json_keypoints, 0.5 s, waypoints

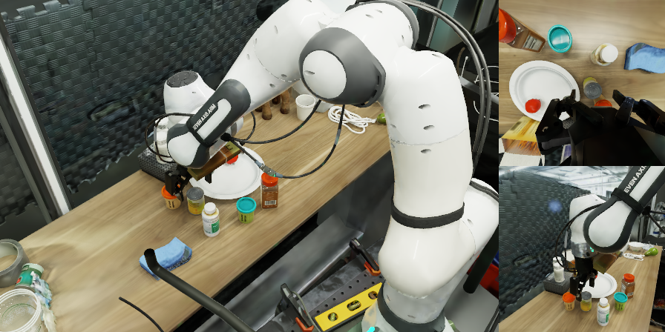R 548 164 75, -2 1 -100, -15 99 1, 82. Camera -209 529 995, 58 -41 -71, -58 -82 0
{"arm": {"points": [550.8, 163.5, 194.5, 555.9, 113.9, 74.1, 540.5, 214.5, 75.0]}}

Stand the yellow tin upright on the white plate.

{"arm": {"points": [557.0, 164.1, 158.4, 564.1, 116.4, 38.1, 549.0, 213.0, 38.7]}}
